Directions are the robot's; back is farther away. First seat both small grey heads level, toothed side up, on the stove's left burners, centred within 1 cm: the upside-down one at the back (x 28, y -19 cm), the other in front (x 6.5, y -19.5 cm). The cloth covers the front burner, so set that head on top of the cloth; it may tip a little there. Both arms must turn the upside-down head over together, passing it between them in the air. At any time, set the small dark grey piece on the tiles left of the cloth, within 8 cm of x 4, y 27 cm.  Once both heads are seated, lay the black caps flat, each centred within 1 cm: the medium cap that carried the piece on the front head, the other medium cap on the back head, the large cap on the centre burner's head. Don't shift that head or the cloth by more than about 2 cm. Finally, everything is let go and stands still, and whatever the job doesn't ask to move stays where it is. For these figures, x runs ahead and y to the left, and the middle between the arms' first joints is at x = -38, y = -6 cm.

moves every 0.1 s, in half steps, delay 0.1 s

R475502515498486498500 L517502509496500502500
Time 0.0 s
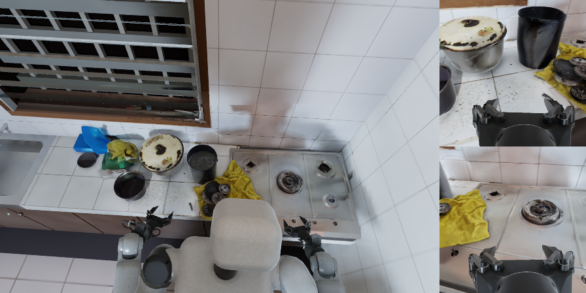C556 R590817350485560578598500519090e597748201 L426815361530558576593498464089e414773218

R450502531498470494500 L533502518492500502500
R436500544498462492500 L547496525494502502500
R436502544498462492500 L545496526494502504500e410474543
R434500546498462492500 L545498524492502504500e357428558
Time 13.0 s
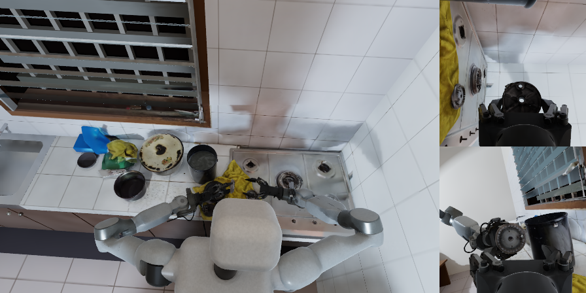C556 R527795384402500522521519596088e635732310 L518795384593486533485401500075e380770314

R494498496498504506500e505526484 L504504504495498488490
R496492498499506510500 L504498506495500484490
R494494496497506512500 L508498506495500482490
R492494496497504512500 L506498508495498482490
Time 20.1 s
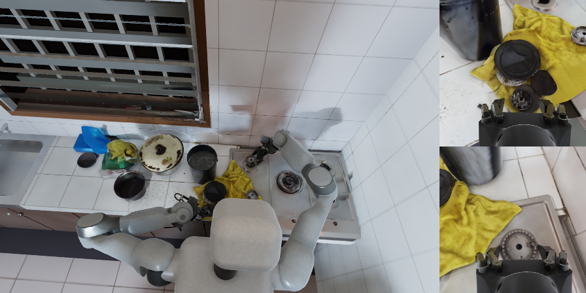C556 R546827441460591511523498597074e601724350 L476824365525587542587499451067e371749314

R502508502
R502506500
R504506500
R504506500
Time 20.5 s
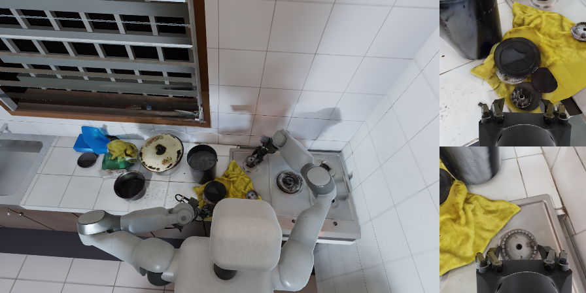C556 R546828441460591511523498597074e600724350 L475825365524587542587500450067e372747316

R502504500
hold
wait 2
R502522500 L506528508
R502544500 L513556515
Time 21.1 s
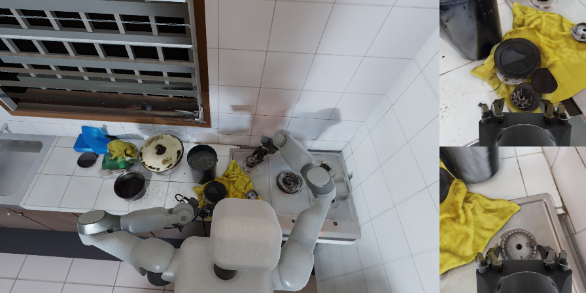C556 R546829441460591511523498597074e600726350 L476825366525587543587500450067e372748317

R502550496 L509568512
R502544496 L505562510
R502532500 L502548508
R502528500 L500540506e509502518
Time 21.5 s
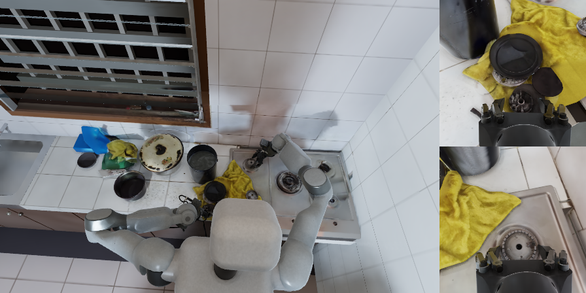C556 R546838441461591510523499597074e598730351 L478836369524587543587500450067e375752320

R500516500500502500516 L498524502498500500460e505494514
R500506500500502500516 L496508502500500502460
R500504498498500500514 L498500502500500500460
R498500498500500500505 L500502500500500500460
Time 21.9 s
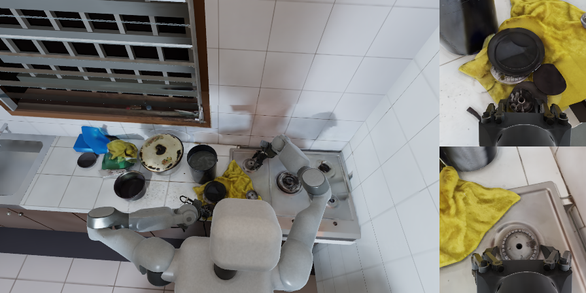C556 R547840441461591510523499597088e598731351 L478839369524587542587500450048e376752322

L498502500500500500460
L498502500500500500460
hold
R502486502 L498490500
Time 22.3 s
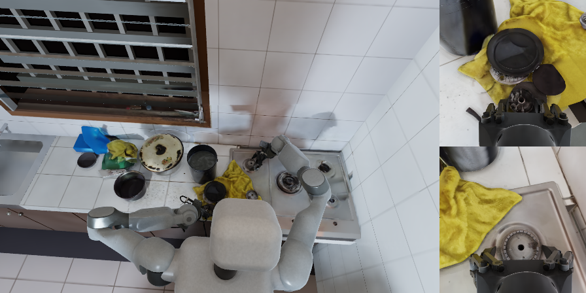C556 R546840440461591510523499597088e598731351 L478839369525587542587500450048e376752322

R502476502 L498480500
R500458500 L498462502
R498448498 L496452504
R498440492 L488446509
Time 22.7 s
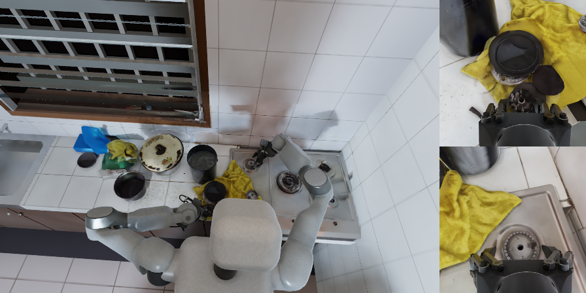C556 R546833440461591510523499597088e600727350 L477834368524588542587500450048e374749321

R499440484 L482446509e483458491
R499462488 L488466507e490468499
R500484496 L498486502
hold
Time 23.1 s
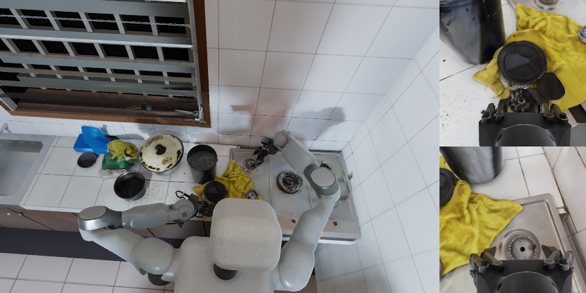C556 R546826438461591511523498597088e603722348 L475827370524587542587500450048e372744319

hold
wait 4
R481492481 L484502507500496500490
R462484460 L469502514500492500490
R449480445500496500500 L459504518500490502490
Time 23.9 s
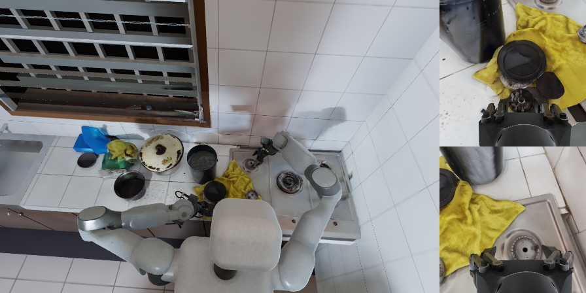C556 R543825435462592511524498597088e605721347 L473827370524587542588499452048e371743318

R449480445 L459504520500490502490
R449484447502496500500 L459502520500490500490
R447488445 L459502520502490500490
R447492443502498502489 L459502522502490500490
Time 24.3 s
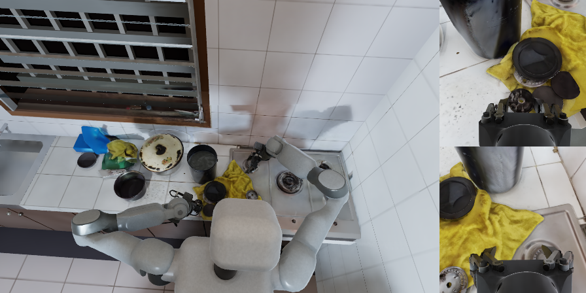C556 R533823424462592511522497597088e609717344 L465828373521587544591500458048e369741313

R447494443502498502489 L459504520500490500490
R449498443502498500483e500472496 L457504520500488500490e491480482
R447498443502496500488e492466500 L457504520500488502490e491480484
R449500443502496498483 L457504516500490502490
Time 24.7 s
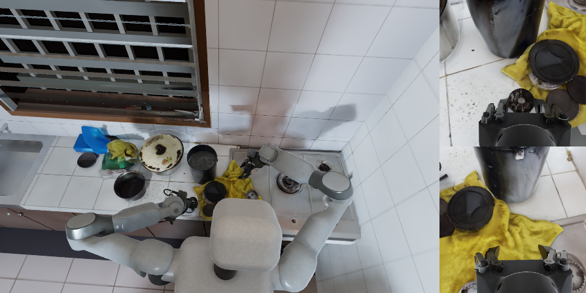C556 R523822414461591513522496597071e611715342 L457829377518587545593500464048e367738309

R447500443500496498489 L457504516500490500490
R445500441500496500484 L457504518500490500490
R445500443502496500489e480470509 L457504520502490502490
R445502439500496500483e473460512 L457504520502490502490
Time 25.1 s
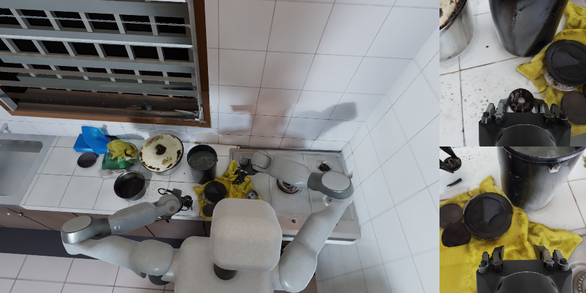C556 R513822403461591513522495597053e609712342 L450829380514587546596500471048e365736305

R451502441502496498489 L459504518500490500490
R447500445502496498485 L457504518500490500490
R445502439500496500491e469474516 L457502520500490500490
R462502460500498500494e465462514 L473500516500494500490
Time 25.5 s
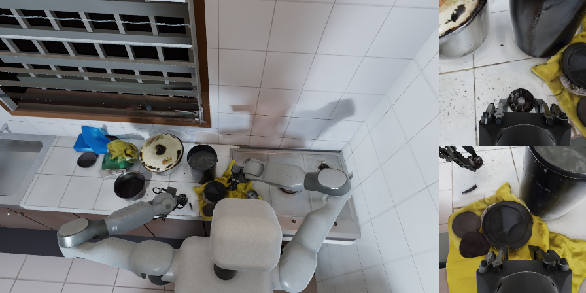C556 R503822393462591514521494598036e605707344 L442830382512588547597499477048e365734302

R474502467 L475500513502494502490
R472500471 L475502511500494502490
R466502462500496500500e465470512 L473504512500494500490
R477502475e460458508 L480502509
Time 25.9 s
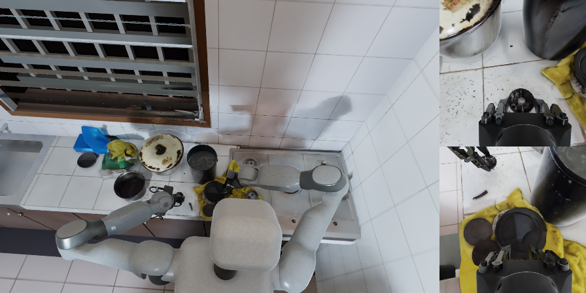C556 R498823386462591514521494598035e600703346 L438831384510588547598499480048e364734301

R487502483 L482500509502496502490
R485500485 L484500507
R481500479e466468506 L484500507500496500490
R483500483e460462504 L486500507
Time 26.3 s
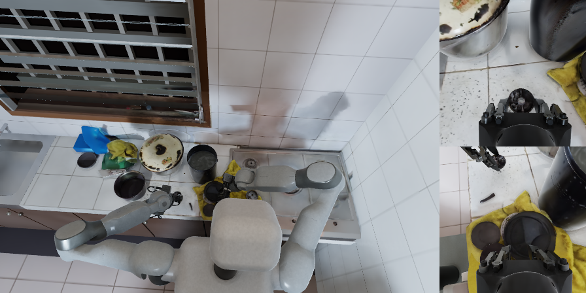C556 R495823383462591513520494598035e595698347 L435831385509587548598500482048e364733300

R491500490 L488500507
R491500490502498498500 L488500505
R489500489e474478501 L488500505500498502490
R489500487e472476502 L490500507
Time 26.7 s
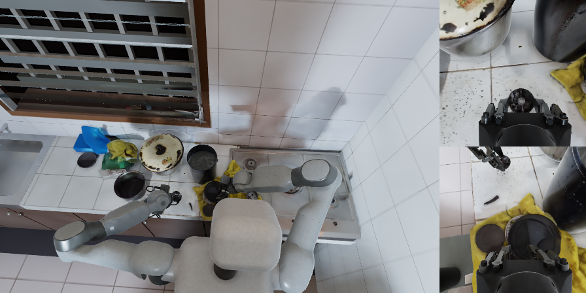C556 R493823381462592514520494598035e590694348 L434831386508587548599500483048e364733299

R494502492 L492500506500498500490
R496502494 L494500504
R496500496 L496498502
L496498502
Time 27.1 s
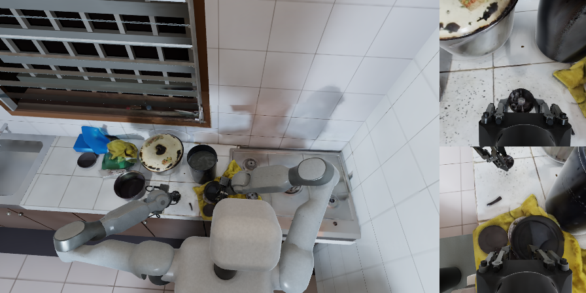C556 R492823380463592514519493598035e588691348 L433831386508588548599500484048e364733299

hold
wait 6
R488524503 L500516500
R476550503 L500530500
R476560499 L502538496
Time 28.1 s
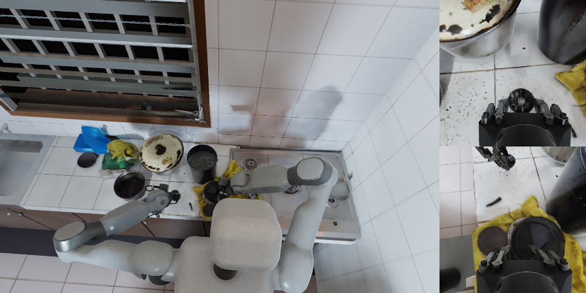C556 R490827381463592515520492598035e585694350 L432833388508587549599500484048e364733300

R482556495 L502536494
R490544499 L502530496
R496536498 L502526494
R500528500 L502524496
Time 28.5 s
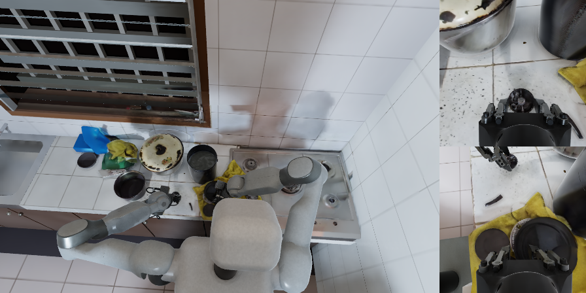C556 R487835380463592514519493598035e581700354 L432838387508587548599500484048e364735302

R502524500 L502522496
R502516500500500500465e508522504 L502516496500500500519
R502508500500500500465e510516501 L502508494500500500519
R504508496498500500477 L502506494498500500517
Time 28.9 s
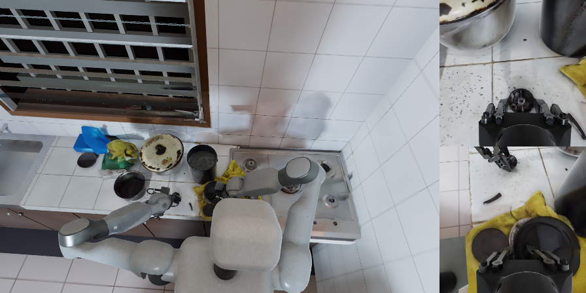C556 R487837381462591515519492598016e581702355 L432840388508587549599500485060e365735302

R504506498500500498485 L502504496498500500506
R504506496500500498485 L504504496
R506506498500500498485 L502504496
R504506498 L502502498
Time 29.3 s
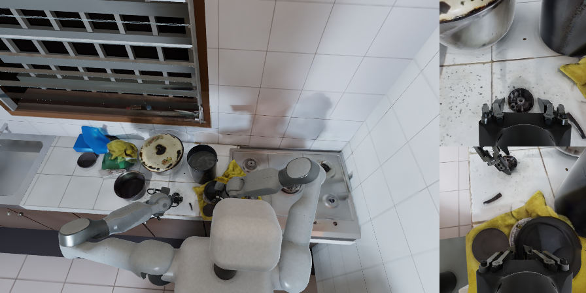C556 R487837381462591515519492598016e582703355 L433841387508587548599500485066e365735302

R504504498
R504494498 L500490494
R504484498 L499476490
R508466496 L499456488
R506450500 L499440490
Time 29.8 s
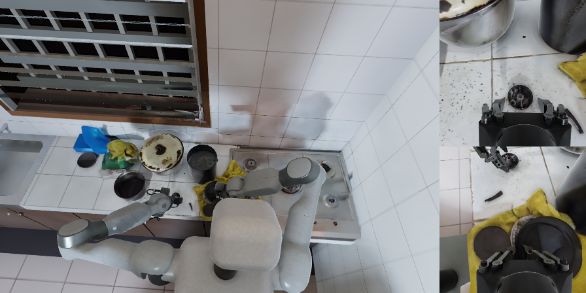C556 R489836379464592513518493598016e583701354 L432837385508588547599500485066e364734300

R510438505 L499434488
R514434505 L499434488
R510454505 L502456494
R499474510 L502482502
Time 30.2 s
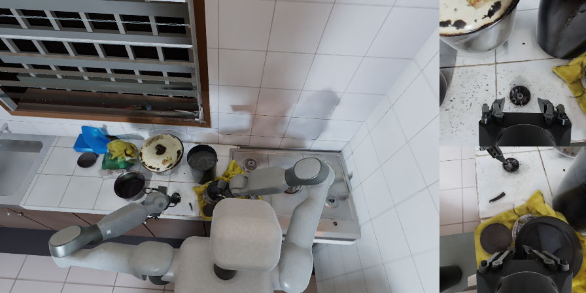C556 R492827378464592514519493598016e586696351 L432827382508588548599500485066e363731294

R494488506 L500496502
R494490504
R492490506
R492490506
R494492506
R498496504
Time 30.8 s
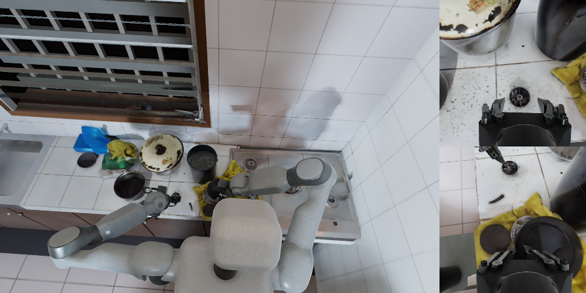C556 R491826379464592514519492598016e587694350 L432826382508587548599500484066e363731294

hold
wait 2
R528496504
R557492509
R577492514
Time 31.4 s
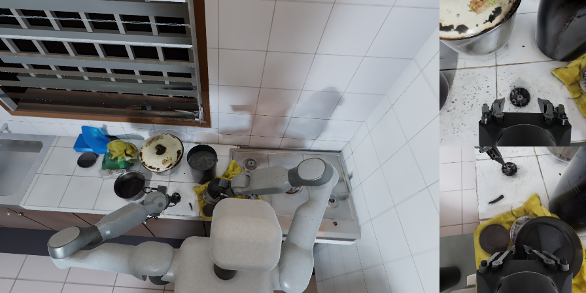C556 R496825380463592514518492598016e591693348 L432826382508587548599500485066e363731294

R577492514
R577492514e540476464
R577494512e538478464
R579494514
